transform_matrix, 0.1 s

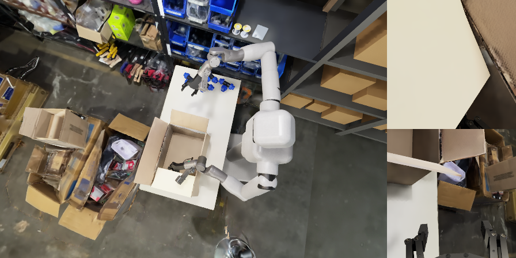R 471 -255 458, 51 56 -65, 82 -8 57, 72. L 536 224 234, 84 23 -49, 53 -50 68, 0. Camera 369 239 1588, 3 -23 -97, -99 -14 0
right matrix: -0.269 0.815 0.512 0.471 0.823 -0.081 0.562 -0.255 0.500 0.573 -0.649 0.458; gripper: 0.072
left matrix: 0.090 0.532 0.842 0.536 0.834 -0.502 0.228 0.224 0.544 0.682 -0.490 0.234; gripper: 0.000

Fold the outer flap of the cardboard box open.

right matrix: -0.269 0.816 0.512 0.471 0.824 -0.081 0.561 -0.255 0.500 0.572 -0.650 0.458
left matrix: 0.085 0.529 0.844 0.539 0.834 -0.501 0.230 0.235 0.545 0.685 -0.484 0.248
